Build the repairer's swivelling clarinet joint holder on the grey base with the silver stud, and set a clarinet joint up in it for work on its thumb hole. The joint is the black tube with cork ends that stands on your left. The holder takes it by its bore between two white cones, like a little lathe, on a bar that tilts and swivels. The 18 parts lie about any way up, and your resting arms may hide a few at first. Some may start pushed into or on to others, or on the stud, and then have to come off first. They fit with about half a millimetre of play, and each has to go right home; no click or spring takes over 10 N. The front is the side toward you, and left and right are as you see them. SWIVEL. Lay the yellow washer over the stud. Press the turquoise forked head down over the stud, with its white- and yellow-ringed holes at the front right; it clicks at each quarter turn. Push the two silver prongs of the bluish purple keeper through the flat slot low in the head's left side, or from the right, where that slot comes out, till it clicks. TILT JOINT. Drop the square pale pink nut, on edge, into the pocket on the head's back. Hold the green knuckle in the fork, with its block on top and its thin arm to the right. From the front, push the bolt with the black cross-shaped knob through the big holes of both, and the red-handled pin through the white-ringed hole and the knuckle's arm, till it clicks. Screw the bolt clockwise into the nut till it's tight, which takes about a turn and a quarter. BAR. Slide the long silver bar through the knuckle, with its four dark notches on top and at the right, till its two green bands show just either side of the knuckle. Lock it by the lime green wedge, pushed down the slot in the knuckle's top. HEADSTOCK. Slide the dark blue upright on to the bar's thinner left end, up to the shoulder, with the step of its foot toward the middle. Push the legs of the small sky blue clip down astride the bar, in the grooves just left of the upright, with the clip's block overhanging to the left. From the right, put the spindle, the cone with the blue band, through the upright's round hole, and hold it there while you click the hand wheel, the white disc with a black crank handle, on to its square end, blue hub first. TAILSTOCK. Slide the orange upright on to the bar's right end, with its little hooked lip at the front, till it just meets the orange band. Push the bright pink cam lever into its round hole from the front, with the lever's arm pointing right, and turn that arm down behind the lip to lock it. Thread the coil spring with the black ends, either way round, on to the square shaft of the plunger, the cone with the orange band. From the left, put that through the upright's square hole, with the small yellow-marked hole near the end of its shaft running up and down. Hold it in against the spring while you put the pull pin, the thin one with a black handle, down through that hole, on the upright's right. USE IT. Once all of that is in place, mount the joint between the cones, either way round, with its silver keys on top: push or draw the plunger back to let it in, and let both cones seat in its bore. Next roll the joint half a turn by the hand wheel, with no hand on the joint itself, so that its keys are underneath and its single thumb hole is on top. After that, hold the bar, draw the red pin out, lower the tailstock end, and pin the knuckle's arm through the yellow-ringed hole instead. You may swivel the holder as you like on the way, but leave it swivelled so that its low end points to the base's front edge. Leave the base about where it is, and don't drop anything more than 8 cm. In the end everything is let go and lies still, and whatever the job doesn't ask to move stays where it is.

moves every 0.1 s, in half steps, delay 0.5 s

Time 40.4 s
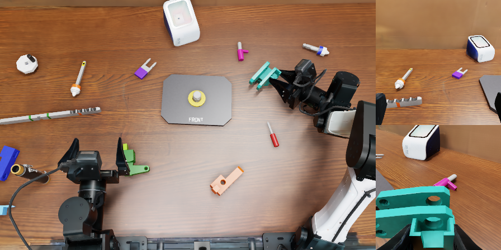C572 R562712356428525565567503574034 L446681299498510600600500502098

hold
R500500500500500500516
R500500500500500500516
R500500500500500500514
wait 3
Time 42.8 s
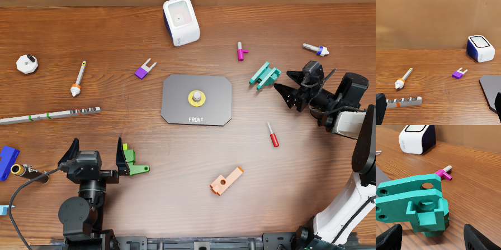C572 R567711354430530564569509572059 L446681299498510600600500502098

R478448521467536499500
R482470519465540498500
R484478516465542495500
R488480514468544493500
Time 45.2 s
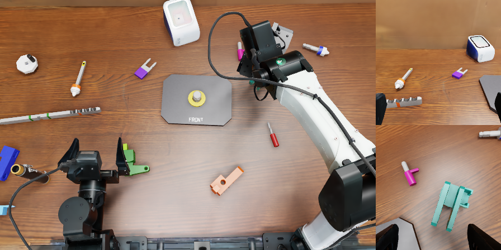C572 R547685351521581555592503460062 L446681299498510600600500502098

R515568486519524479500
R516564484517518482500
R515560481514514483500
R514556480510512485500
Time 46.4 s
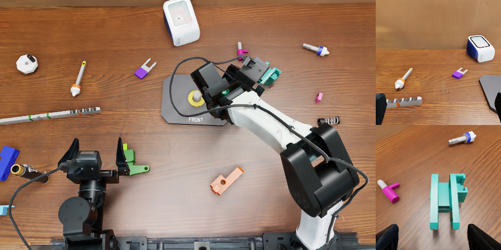C572 R543701349554556563575501434062 L446681299498510600600500502098

R512518486502504489500
R512514486502504489500
R511510488501504491500
R511510488501504491500
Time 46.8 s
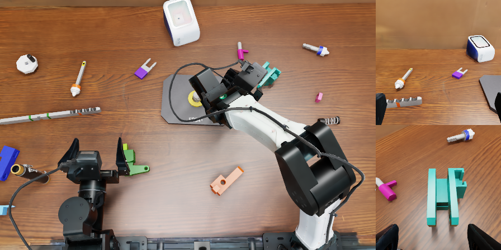C572 R543704348555554563574502433062 L446681299498510600600500502098

R511510488501502491500
R511510488500502490500
R508508491501502491500
R505502496502502494500
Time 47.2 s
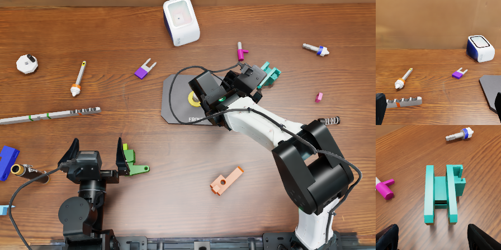C572 R543705347556553564574502433062 L446681299498510600600500502098

R504500498
hold
hold
hold
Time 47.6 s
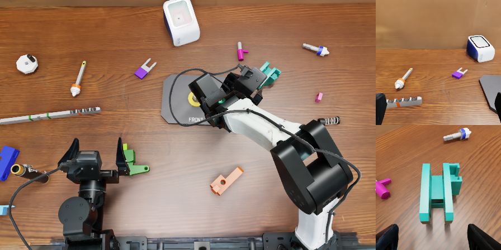C572 R544707346558552563574501432062 L446681299498510600600500502098

hold
R513512513499498502500
R523522523
R528528526494496498500
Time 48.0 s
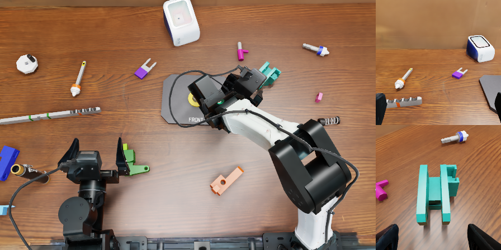C572 R544706346559550563573500432062 L446681299498510600600500502098

R533530523491496496500
R527526521489496498500
R519520518489494498500
R516518519491496499500
R516516516493496500500
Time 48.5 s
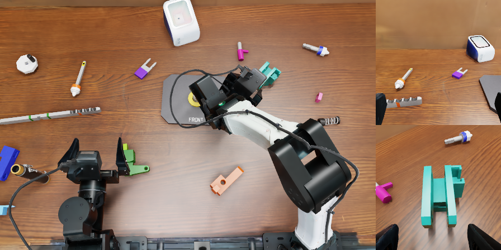C572 R545708348558548565573504432062 L446681299498510600600500502098

R514516515493496500500
R514514515494496501500
R514516515494496501500
R512514511492498502500
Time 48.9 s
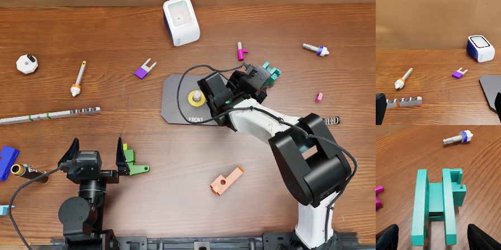C572 R548711351559548565574501432062 L446681299498510600600500502098

R508512506492498502500
R504506505493498503500
R503502507
R503502507
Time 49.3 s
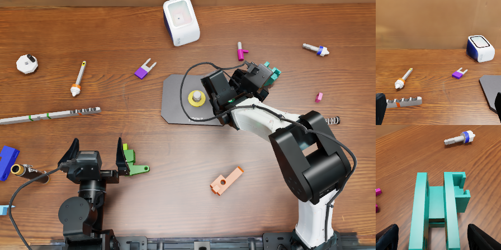C572 R550712353558548565574501433062 L446681299498510600600500502098

R503502507
R502500508
R500498507
R497496508
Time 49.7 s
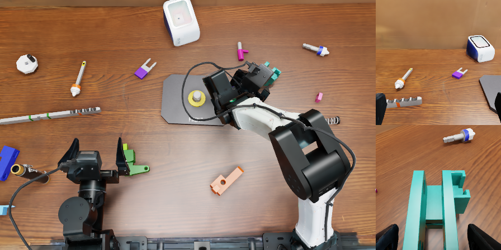C572 R551713353559549565574500433062 L446681299498510600600500502098

R495494507
R497494505
hold
hold
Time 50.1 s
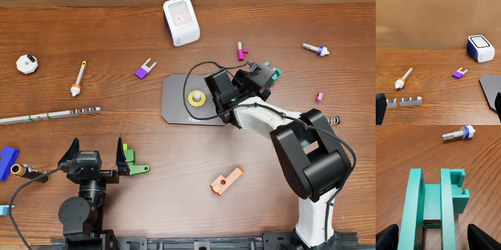C572 R552714353558551564574499433062 L446681299498510600600500502098

hold
R500500500501500498460
R500500500501500498460
R500500500501500498460
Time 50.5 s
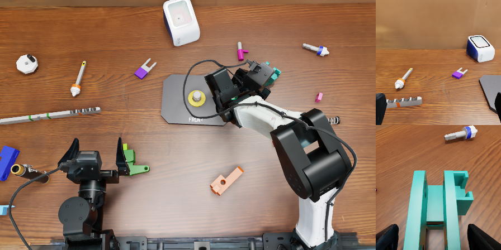C572 R551714354557551564575499434062 L446681299498510600600500502098

R500500500501500498464
R500500500502500501464
R500500500502500501464
hold
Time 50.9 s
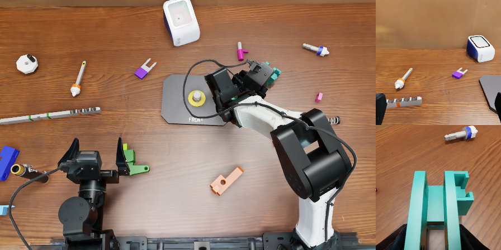C572 R551714354557551564575499434039 L446681299498510600600500502098

hold
hold
hold
hold
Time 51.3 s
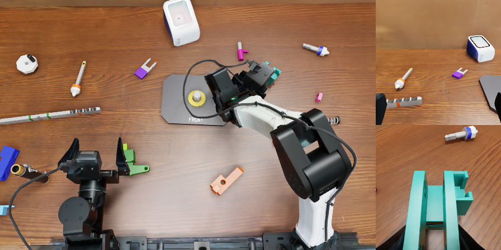C572 R551714354557551564575499434037 L446681299498510600600500502098

R502500497
R502500497
R502500497
R502500497
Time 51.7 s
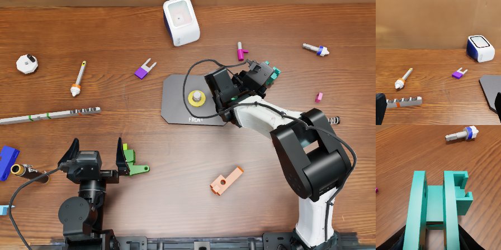C572 R551714355557551564575500434037 L446681299498510600600500502098

R502500497
R502500497
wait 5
R500488500 L506492509495506504500
R497478501 L512482518487510508500
R497462501 L521470536481520514460
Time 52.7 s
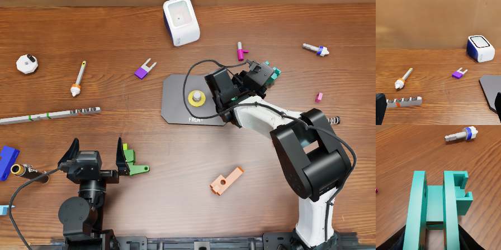C572 R551714354557551564575500433037 L446681299498510600600500502098

R495444507501498503490 L528450551483526518460
R486438517494490505490 L531456568483532518480
R476430532490482508490 L529466578484532516500
R474432538494484508490 L522474556492526512500
R471436538494480508490 L517482557493524510500
R471442536490476508490 L515488566494526508500
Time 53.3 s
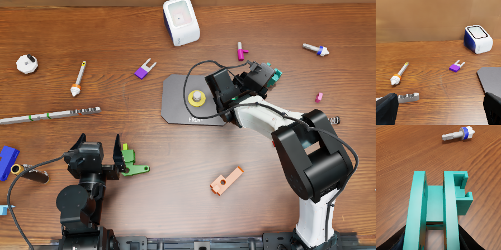C572 R552714353558552562575496434037 L448681302503520598600503497068

R472446534488476507490 L512484571496524509500
R472442534491476506490 L513502570494524508500
R469438535493474507490 L511504573497524505500
R469436532492472509490 L507510578497524505500
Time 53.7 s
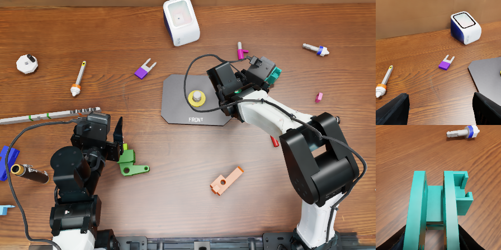C572 R551710353554559560579489439037 L452679313515533593598507482057

R469434532492472509490 L504524575495524504500
R470432530493472510490 L505528574498526503500
R468432529493472510490 L504534573499524502500
R472436527499478509490 L504520551502520501500
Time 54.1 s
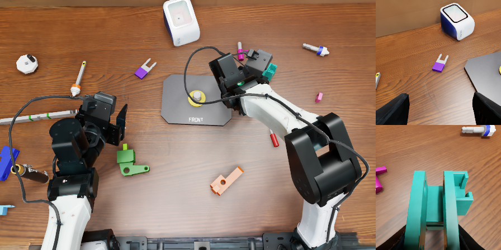C572 R548710354547567557585483450037 L454682324524541588595508470057

R472434527500476510490 L502526547500518500500
R471432524499474509490 L499532550501520498500
R473428522498472511490 L498548559500520500500
R475428526503478509490 L498536542500516500500
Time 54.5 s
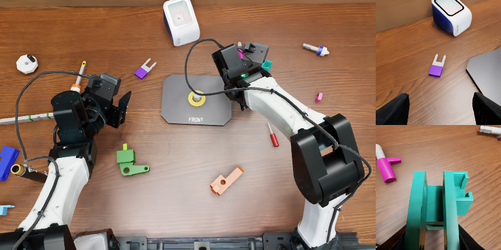C572 R546708355539575554591479464037 L455689336533547582591506460057

R473428522502476511490 L500536539501516498500
R472430520502474511490 L498540542504516498500
R470428519499470512490 L496560545501518496500
R474430521504476512490 L496548531499514497500
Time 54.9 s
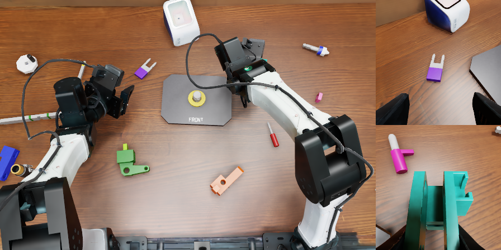C572 R544706355531580551595478476037 L455697344540550577588504452057

R468426519503470514490 L496542527502514497500
R464424514499462516490 L497536529505514496500
R459422511496454517490 L496528524504512498500
R454420510498450521490 L497516512502508497500
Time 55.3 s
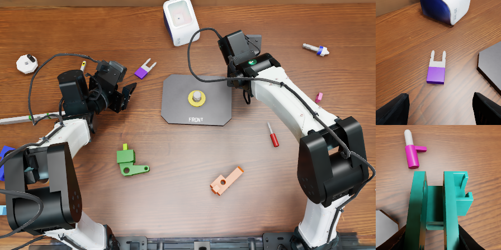C572 R542704355524584548597479488037 L455706350546551573584502446057

R451424508500448522490 L496496509506506499500
R449428504500446524490 L495492511506504499500
R448432501502444526490 L494494508
R447432500504444527490 L493496507
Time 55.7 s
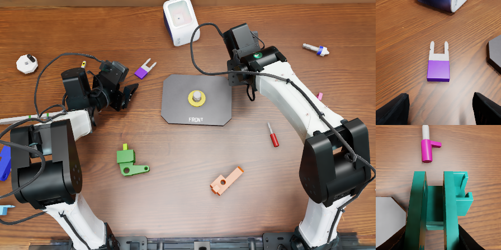C572 R539701354515589543598482504037 L455715354550552569581499441057

R447434500505444528490 L494498505
R445436499507442529490
R445442499509442530490
R445448499510442531490
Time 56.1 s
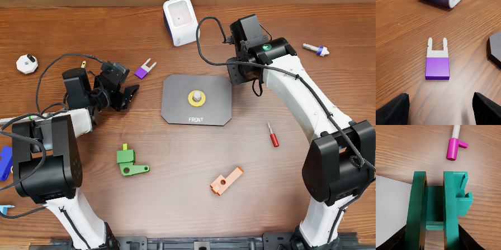C572 R535698352499593537596491527037 L456717354552552568580499440057

R445452499513442533490
R446458497513444533490
R447466495515444535490
R448476494516444537490
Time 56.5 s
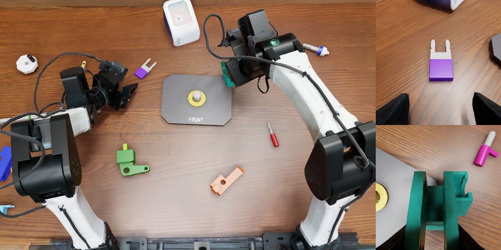C572 R531696350482594530587501549037 L455716355553551568579499439057

R450488488516444537490
R454496483514446536490
R455498481516446537490
R455500481517448538490
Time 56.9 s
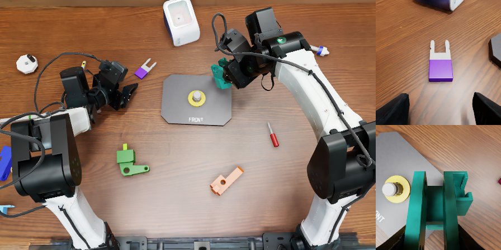C572 R526695349464590525572510569037 L455716355553551568579500439057

R459502479516450540490
R461502478516450540490
R464498478519452542490
R466494479523454545490
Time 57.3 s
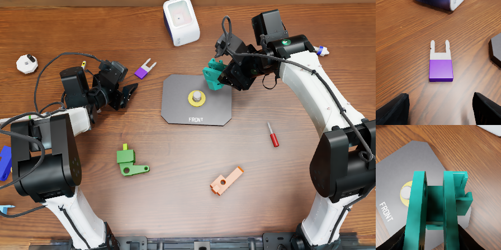C572 R522695347447583520552513585037 L455716355553551568579500439057

R468490476524456546490
R471490475523458545490
R476488481516468537490
R479490488511478530490
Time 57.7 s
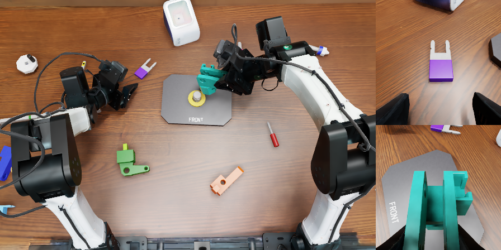C572 R519697345433573513531511595037 L455716355553551568579500439057

R483494493507486522490
R485498494502490518490
R488502497500492517490
R488500497500494514490
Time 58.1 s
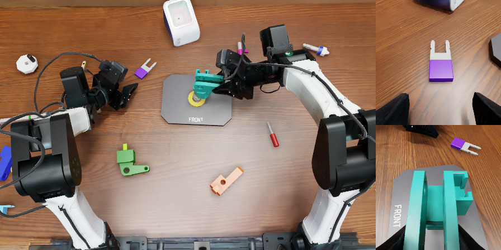C572 R517699342421561507512504599037 L455716355553551568579500439057

R489496498498494513490
R488490499498494513490
R488488499498494513490
R488488499498494513490
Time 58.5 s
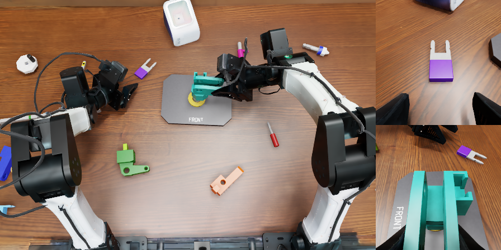C572 R516700341417556505506500600037 L455716355553551568579500439057

R488486499498494513490
R489486502499496512490
R492484504500498510490
R495484507503498507490
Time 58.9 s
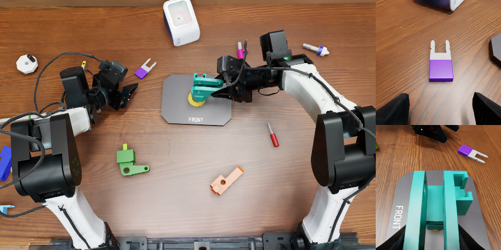C572 R516701341417556505506500600037 L455716355553551568579500439057

R497488508
R498492506
hold
hold
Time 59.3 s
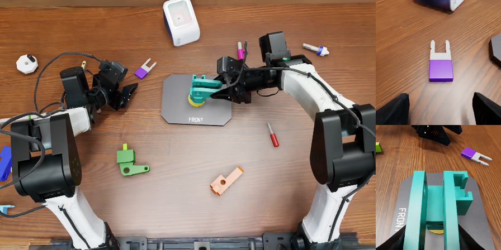C572 R515701340415553503504502600037 L455716355553551568579500439057

hold
R502504504
R503506507
R503510507
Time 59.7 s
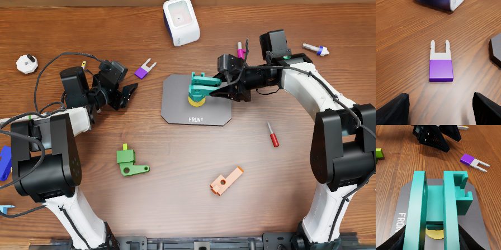C572 R515700341414550502503501600037 L455716355553551568579500439057

R502512504
R502508501
R502504501
hold
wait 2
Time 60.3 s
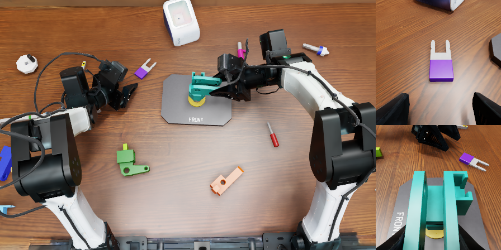C572 R515700341414551502503501600037 L455716355553551568579500439057

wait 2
R501504498
R501504498
R501504498
R499504497
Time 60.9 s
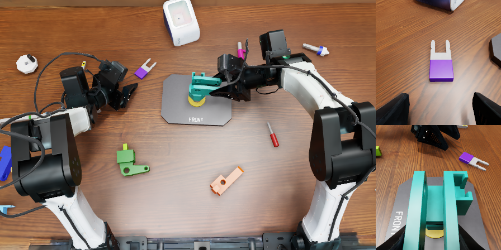C572 R515701342414550503503501600037 L455716355553551568579500439057

R499504497
R499504497
R501504496
R501504496
R499504497
R501504498
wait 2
R502502497498498499490
hold
R503502499
R503502502
R503502502
R502502504
R501504503
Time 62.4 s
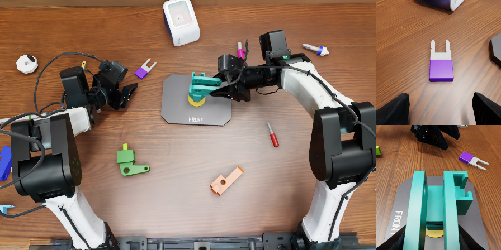C572 R515701341414551502503501600037 L455716355553551568579500439057

R501504503
R501504503
R501506503
R501508503
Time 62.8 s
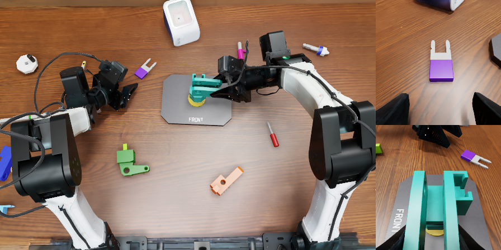C572 R515702341414551502503501600037 L455716355553551568579500439057

R500510500
R497512498
R495514497
R495514497
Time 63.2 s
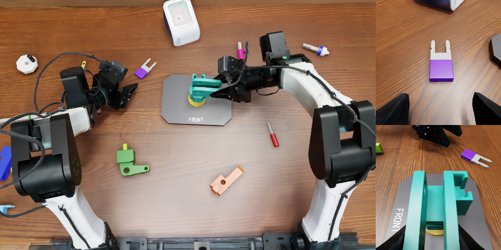C572 R515703341414551502503501600037 L455716355553551568579500439057

R496512495
R498512496
R497512498
R497510498
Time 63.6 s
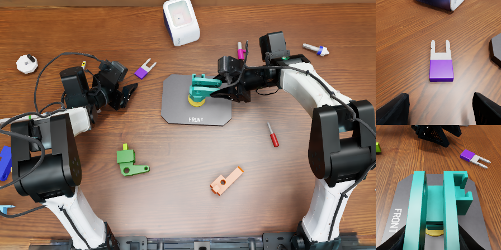C572 R515703342414550502502500600037 L455716355553551568579500439057

R497508498
R498506499
R500506500
R500504500
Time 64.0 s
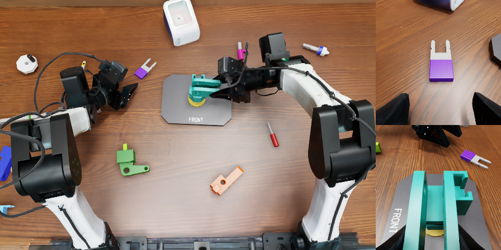C572 R515703341413550502502500600037 L455716355553551568579500439057

R500504500
hold
hold
hold
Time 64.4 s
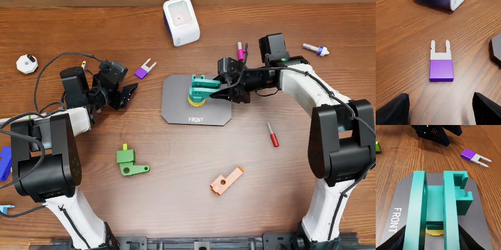C572 R515704341413550502503500600037 L455716355553551568579500439057

R500504500
R500506500
R500510500
R500512500
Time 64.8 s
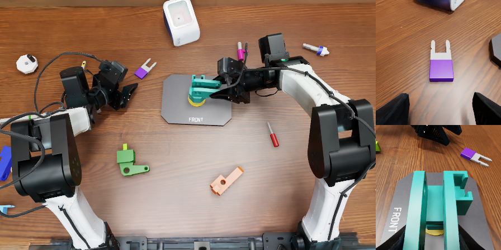C572 R515704341414550502503501600037 L455716355553551568579500439057

R500518500
R500524500
R500526500
R500530500
R500536500
R497538501
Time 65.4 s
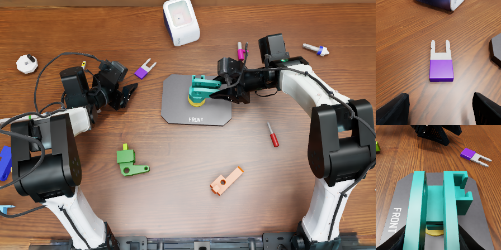C572 R515704341413550502503501600037 L455716355553551568579500439057

R500544500498500492490
R501548498498500489490
R504552498497500486490
R504558498497500483490
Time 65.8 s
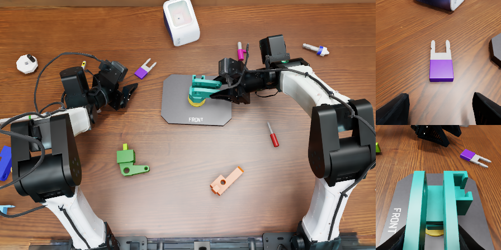C572 R515705341412548503503500600037 L455716355553551568579500439057

R507552497497502483490
R511542498497502483490
R512542496496502485490
R514544497495504482490
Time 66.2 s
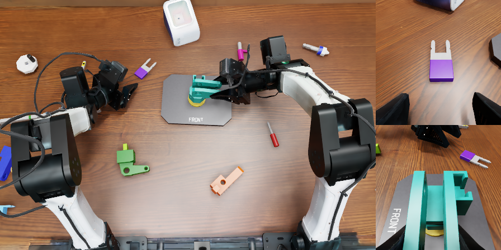C572 R515706341412547502503501600037 L455716355553551568579500439057

R515550496495504482490
R518556495495504479490
R519562494494504477490
R522568493493506476490
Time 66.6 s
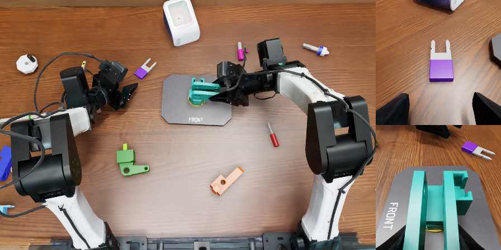C572 R515709341413550502503501600037 L455716355553551568579500439057

R524572493492506473490
R526578491490506472490
R528584490490506469490
R530588491489508466490
R531592490489508466490
R535598488489508463490
R538604487487508462490
R539608485487508459490
R542614485486510457490
R543618486484510455490
R547624484484510453490
R547628484485510451490
R500500500500500500490
hold
R501506498
R503508499
R511530495495502489490 L503500499
R516546494494504484490
R522558493492506480490 L504500501
R524568490491506477490 L506500499
R527576489490506476490 L506500499
R529582486489506473490 L507502497
R531588487489506470490 L507502497
R532592485487508469490 L508502498
R533598484487508467490 L509502497
R534602482484508463490 L508502496
R538608483482510459490 L505502496
R539606485485510458490 L505502496
R539606485485510458490 L505502496
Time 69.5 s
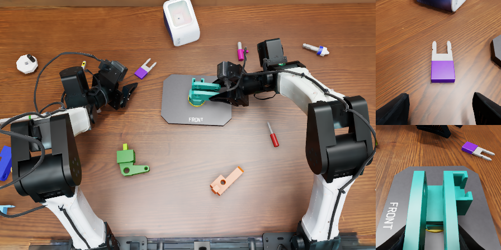C572 R515709341413550502503501600037 L455716356553550569579501439057

R541606487485510458490 L505502496
R541606487485510458490 L502502497
R541606487485510458490 L501502496
R541606487485510458490 L501502496
R541606487485510458490 L501502496
R541606487485510458490
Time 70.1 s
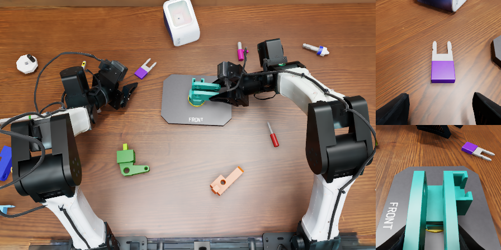C572 R515709341413549502503501600037 L455716356552550569579500439057

R541606487485510458490
R541606487485510458490
R541606487485510458490
R541606487485510458490 L509506511
R541606487485510458490 L517512521
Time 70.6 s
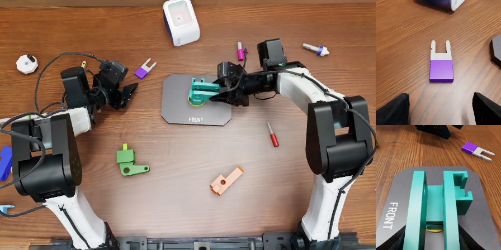C572 R515709341413549502503501600037 L455716355552551568579500439057

R541606487485510458490 L525520531
R541606487485510458490 L524526536
R541606487485510458490 L511512537
R541606487485510458490 L507504539
R541606487485510458490 L507502539
R541606487485510458490 L510506538
